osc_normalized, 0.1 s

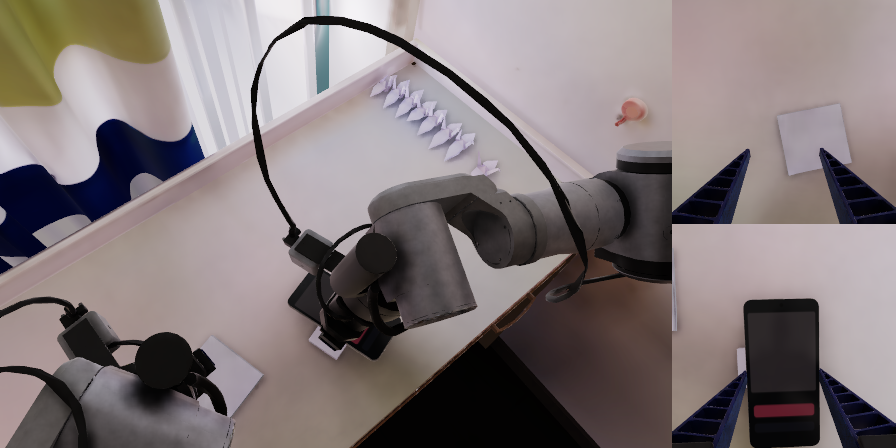R 379 -4 45, 32 11 -94, 29 -96 -1, 75. L 417 249 103, 42 4 -91, 9 -100 0, 71. Camera 197 157 713, 39 -31 -87, -62 -78 0

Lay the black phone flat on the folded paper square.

[-0.011, 0.032, -0.027, 0.000, 0.000, 0.000, -0.24, 0.000, 0.000, 0.000, 0.000, 0.000, 0.000, -0.40]
